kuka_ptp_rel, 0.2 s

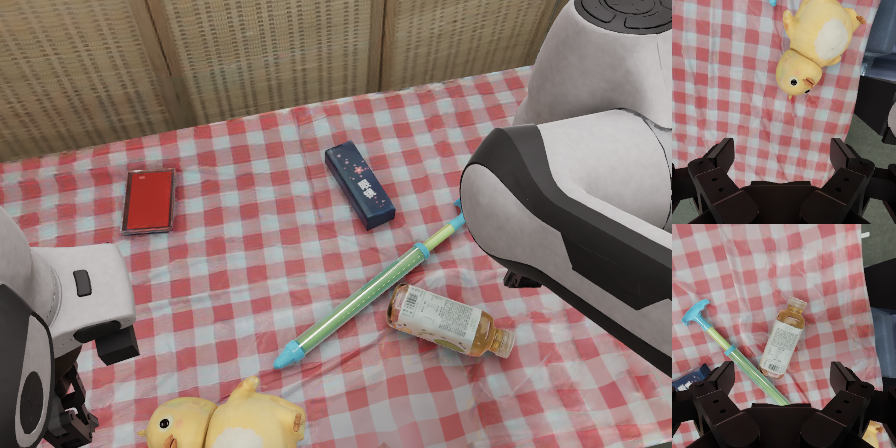R joints -1 -25 4 -147 2 122 59, 395 -232 266, -1 0 -100, -97 23 1, 85. L joints 2 -42 -6 -156 0 116 33, 331 239 295, 4 7 -100, -99 -15 -5, 85. Camera 117 31 867, 50 -11 -86, -22 -98 0

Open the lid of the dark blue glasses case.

R: PTP_REL {A1 -0.42, A2 3.84, A3 0.56, A4 2.45, A5 0.16, A6 1.69, A7 3.64}
L: PTP_REL {A1 0.80, A2 -0.62, A3 -1.64, A4 -0.70, A5 0.11, A6 1.16, A7 -3.18}
